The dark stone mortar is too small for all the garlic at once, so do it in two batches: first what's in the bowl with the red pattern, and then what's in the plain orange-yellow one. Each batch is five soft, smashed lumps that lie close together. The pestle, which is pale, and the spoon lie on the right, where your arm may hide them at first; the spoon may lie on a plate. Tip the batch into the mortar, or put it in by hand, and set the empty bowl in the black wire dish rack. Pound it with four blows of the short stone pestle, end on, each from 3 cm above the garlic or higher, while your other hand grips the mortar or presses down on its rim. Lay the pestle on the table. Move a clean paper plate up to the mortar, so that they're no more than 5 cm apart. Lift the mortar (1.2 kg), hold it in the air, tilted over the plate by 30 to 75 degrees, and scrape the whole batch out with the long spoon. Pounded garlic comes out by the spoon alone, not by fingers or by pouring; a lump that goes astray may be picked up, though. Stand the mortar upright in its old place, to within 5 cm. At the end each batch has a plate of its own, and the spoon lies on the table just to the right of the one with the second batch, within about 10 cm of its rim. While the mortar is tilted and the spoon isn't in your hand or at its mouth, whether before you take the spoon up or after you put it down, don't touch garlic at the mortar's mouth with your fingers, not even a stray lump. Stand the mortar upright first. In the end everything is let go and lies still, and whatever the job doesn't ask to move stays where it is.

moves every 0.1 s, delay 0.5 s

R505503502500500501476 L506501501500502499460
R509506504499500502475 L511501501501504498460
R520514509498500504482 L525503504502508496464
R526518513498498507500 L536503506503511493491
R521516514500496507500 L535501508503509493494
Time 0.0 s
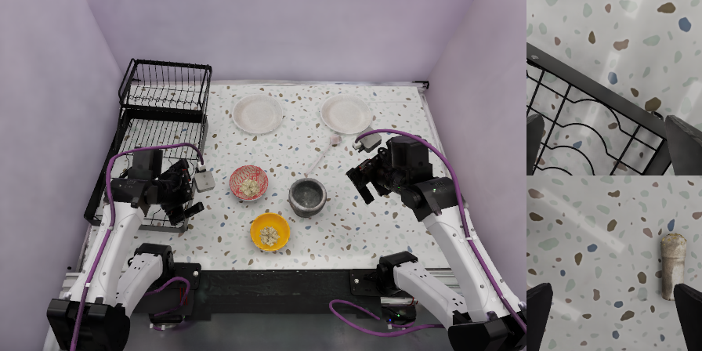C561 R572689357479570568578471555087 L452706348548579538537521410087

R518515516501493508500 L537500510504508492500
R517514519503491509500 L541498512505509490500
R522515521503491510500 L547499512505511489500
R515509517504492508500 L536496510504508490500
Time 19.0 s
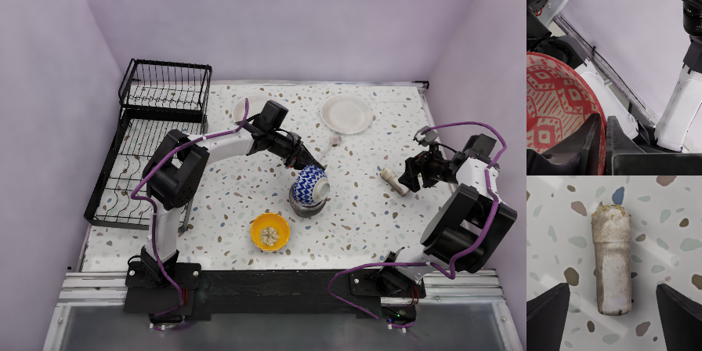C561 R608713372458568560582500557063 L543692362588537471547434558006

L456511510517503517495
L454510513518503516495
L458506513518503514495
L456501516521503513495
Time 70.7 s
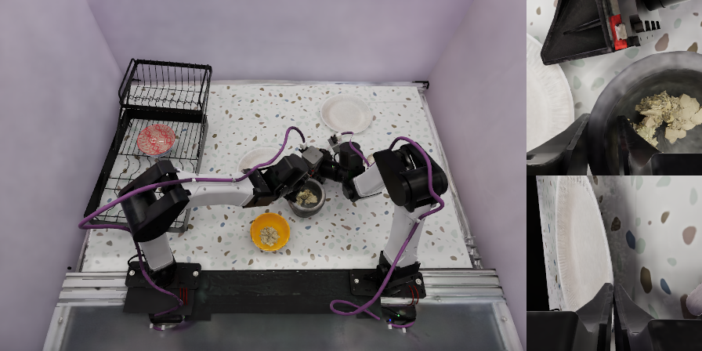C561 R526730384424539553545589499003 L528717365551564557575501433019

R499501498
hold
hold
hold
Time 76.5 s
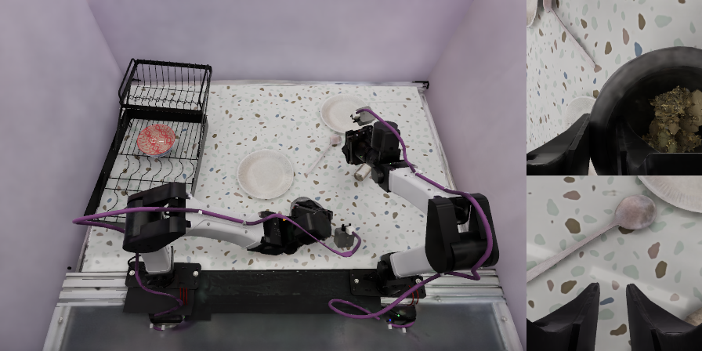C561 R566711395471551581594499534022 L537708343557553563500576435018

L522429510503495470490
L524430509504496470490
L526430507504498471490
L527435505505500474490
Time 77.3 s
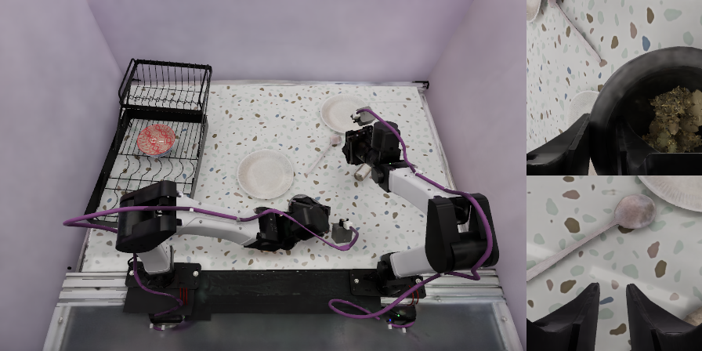C561 R566711395471552581594499534022 L536704345558552563503575434018

L519474503503500485490
L519474503503500485490
L519474503503500485490
L519474503503500485490
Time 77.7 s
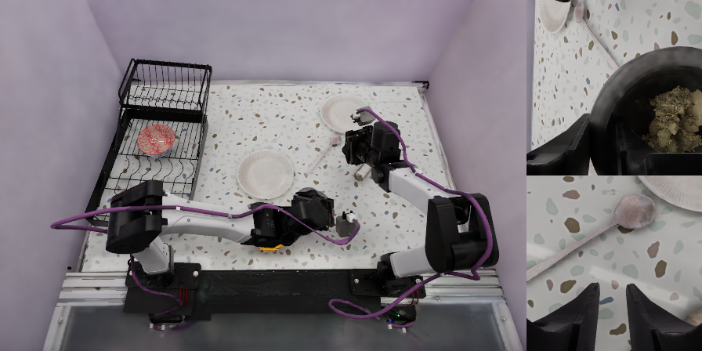C561 R566711395471552581594499534022 L538696345562546563510575435018

L518475503503500485490
L517477503503500486490
L514481502502500488490
L511485502502500491490
L508489502501500493490
L506492501501500495490
L505495501501500496490
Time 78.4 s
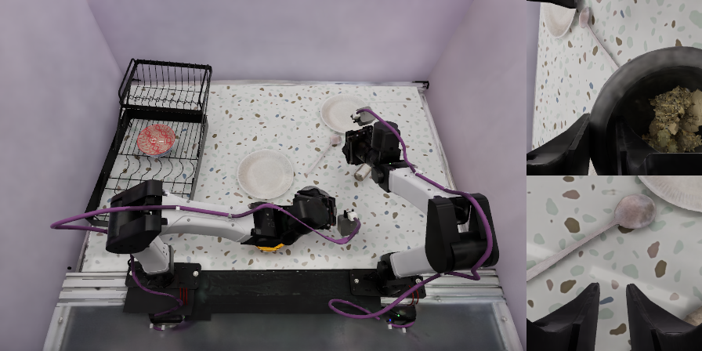C561 R566711395471552581594499534022 L540693345564543564513576436018

L505495500500500496490
L505495500500500496490
R500500500500500500513 L502494504500500496490
R500500500500500500513 L499493507500500496490
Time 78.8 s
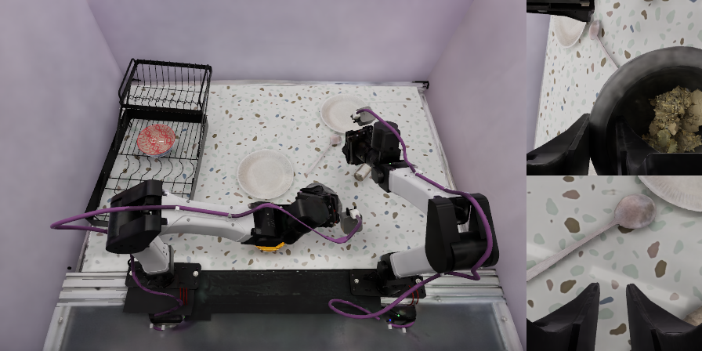C561 R566711395471552581594499534022 L541690346566539564517576437018

R500500500500500500510 L490490516500501496490
L483486524501502496490
L475483529501504497490
L469481528501506497490
L473485518501507497490
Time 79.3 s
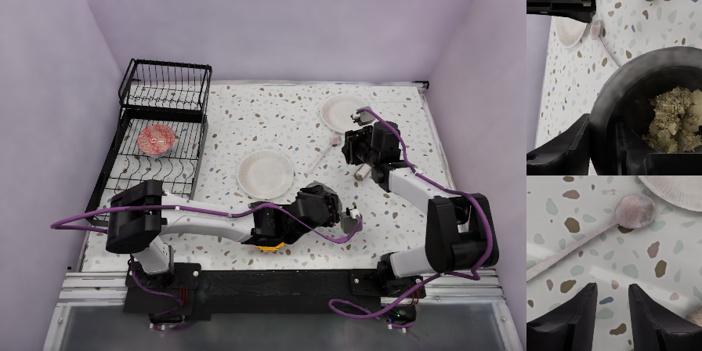C561 R566711395472552581594499534029 L541690346566539564517576437018

L475492515500509499490
L477501513499511501490
L482508508498512502490
R499501500500502500500 L478509511498512502490
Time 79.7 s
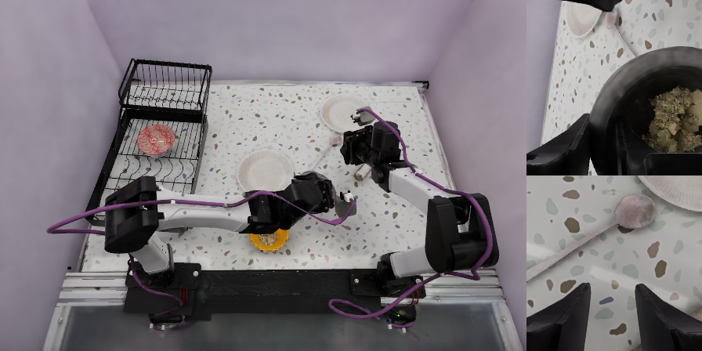C561 R566711395472552581594499534034 L536687356563538567520576438018

R497501500500504500500 L477507513498512502490
R497501500500505500500 L483503509498513499490
R494500501500509501500 L482499511500512498490
R489499502501513501500 L483498512500513498490
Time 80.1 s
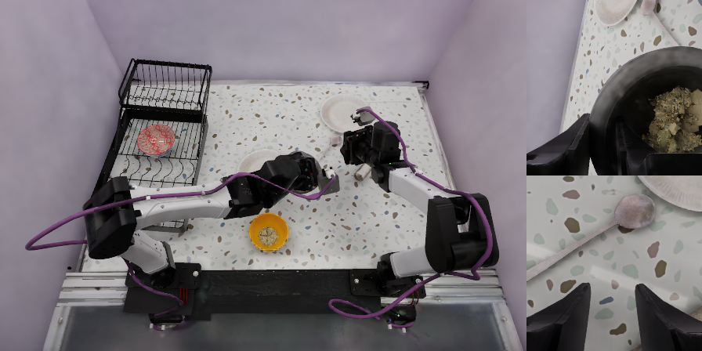C561 R566711395472552581594499534034 L527681366563535569522577441018

R488499503501513501500 L488499507500514497490
R488500504501518501500 L486499510500514497490
R490501506501522501500 L485499512501514497490
R491500507502521502500 L490499507501515496490
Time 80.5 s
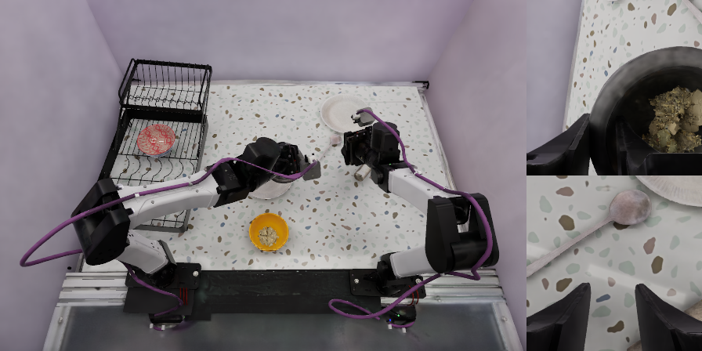C561 R567712394475552581595499530034 L517683376562539568518577439018

R491497509503523502500 L489499509502515496490
R492491512505526502500 L490499510502515496490
R490488513505524502500 L495500506502516496490
R488488512505525502500 L494502510502516496490
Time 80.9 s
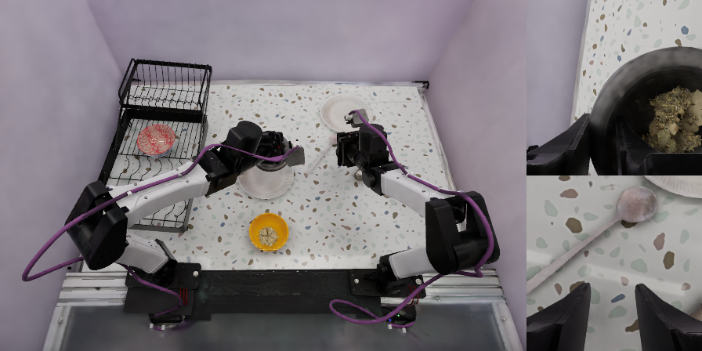C561 R563713393484554583598498521034 L508683385561541567517577438018

R491490510504526502500 L495504512502516496490
R492492508504524501500 L500505510501517496490
R493493506503523501500 L502507511501517496490
R496494505503521500500 L507505509502517495490
